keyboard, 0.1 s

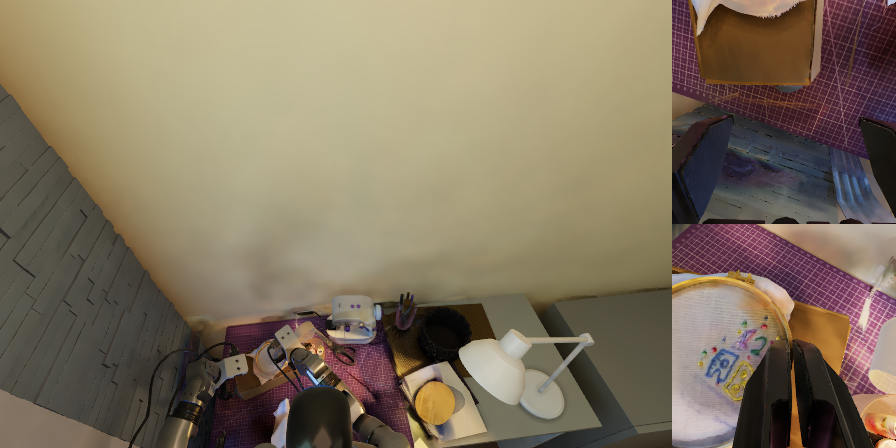R -197 1020 436, -52 65 55, 75 4 66, 3. L -336 964 313, 11 98 18, 38 12 -92, 72. Camera 1122, -2 72 69, 100 3 0

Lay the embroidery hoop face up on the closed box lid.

R> f2 x3
